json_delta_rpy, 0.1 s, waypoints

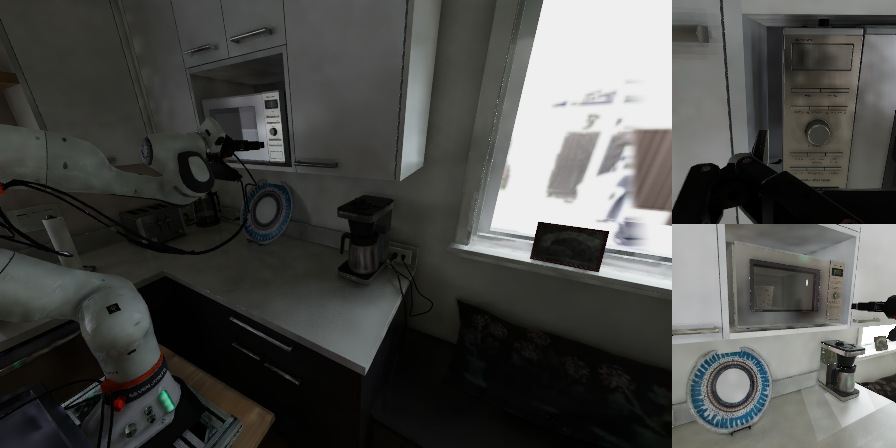R 516 19 606, 100 -1 -1, 1 100 1, 89. Camera -137 -681 646, 81 46 -36, 49 -87 -2

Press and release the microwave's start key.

{"arm": {"position": {"x": 0.9, "y": 0.8, "z": 3.2}, "rotation": {"roll": 0.6, "pitch": -0.5, "yaw": 0.1}}}
